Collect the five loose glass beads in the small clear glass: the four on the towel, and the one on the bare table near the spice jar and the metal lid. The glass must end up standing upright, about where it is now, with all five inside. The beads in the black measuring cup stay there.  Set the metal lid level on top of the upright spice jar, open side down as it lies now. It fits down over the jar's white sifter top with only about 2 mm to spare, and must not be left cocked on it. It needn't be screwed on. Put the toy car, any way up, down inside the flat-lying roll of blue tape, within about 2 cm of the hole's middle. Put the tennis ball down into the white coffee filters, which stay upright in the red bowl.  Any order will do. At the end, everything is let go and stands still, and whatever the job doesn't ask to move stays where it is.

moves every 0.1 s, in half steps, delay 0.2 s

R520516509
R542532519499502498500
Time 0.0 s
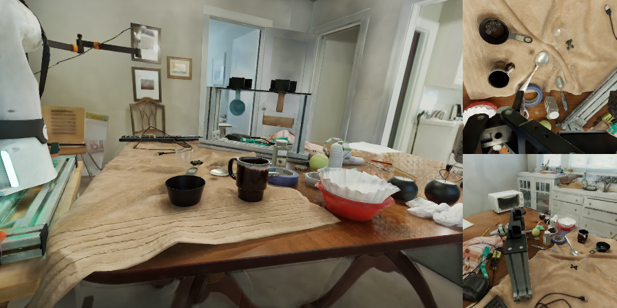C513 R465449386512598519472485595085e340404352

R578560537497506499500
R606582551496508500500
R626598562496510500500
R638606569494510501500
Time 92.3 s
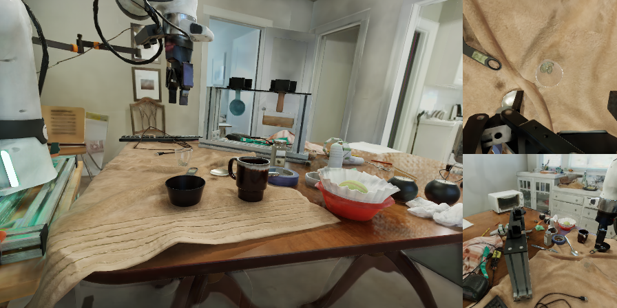C513 R462509412499600500448500585085e369392357

hold
hold
hold
hold
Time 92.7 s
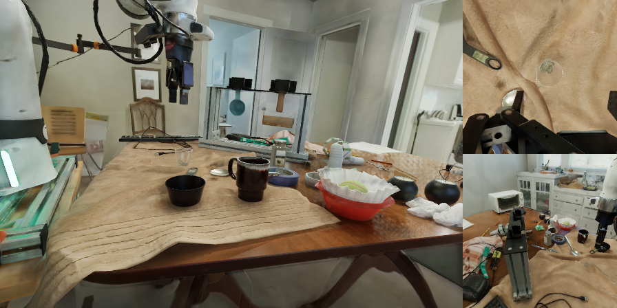C513 R462509412500600500448500585085e369392357

hold
hold
hold
hold
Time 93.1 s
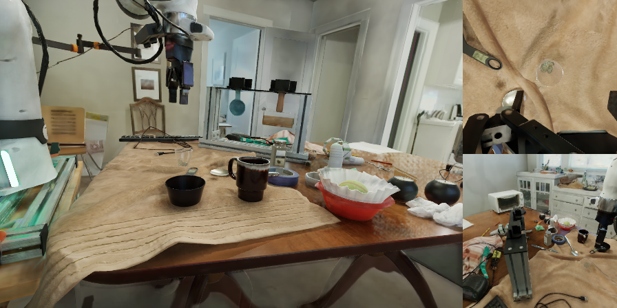C513 R462509412500600500448500586085e369392357

hold
hold
hold
hold
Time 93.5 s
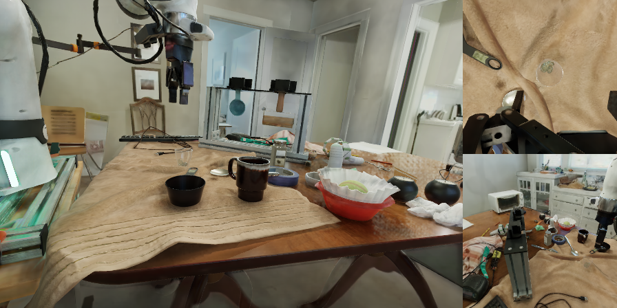C513 R462509412500600500448500586085e369392357

done
